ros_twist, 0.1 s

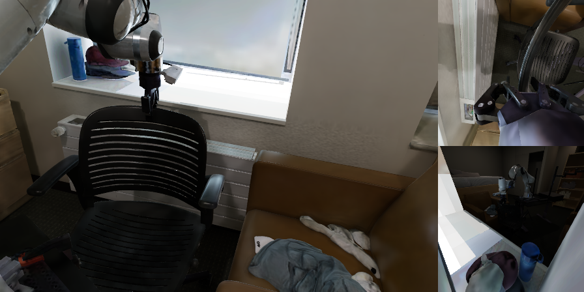R 663 366 64, 0 1 -100, -83 -56 -1, 61. Camera 13 -419 507, 71 51 -48, 62 -78 8

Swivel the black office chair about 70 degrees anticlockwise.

twist: {linear: {x: 0.005, y: -0.003, z: 0.257}, angular: {x: 0.00, y: 0.00, z: 0.00}}
gripper: {position: 0.088}
